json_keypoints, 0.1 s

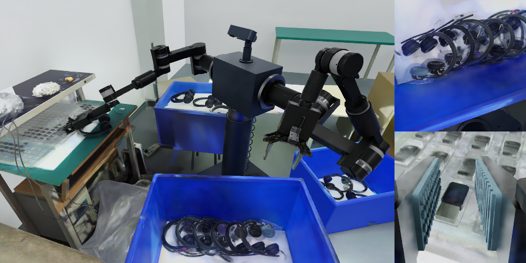R 868 -462 55, 79 -44 -43, -48 -88 1, 22. L 296 488 241, 29 0 -96, 60 -78 18, 84. Camera 852 823 775, -47 -68 -56, -83 56 0
{"right": {"points": [773.2, -409.2, 107.1, 877.8, -443.6, 55.1, 857.7, -480.0, 55.4]}, "left": {"points": [260.7, 487.2, 356.1, 327.2, 446.8, 250.9, 264.9, 528.3, 232.0]}}

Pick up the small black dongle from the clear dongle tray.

{"right": {"points": [773.0, -408.1, 105.2, 875.0, -447.2, 53.3, 860.3, -474.0, 53.5]}, "left": {"points": [260.6, 487.3, 356.1, 327.1, 446.8, 250.9, 265.0, 528.5, 231.9]}}
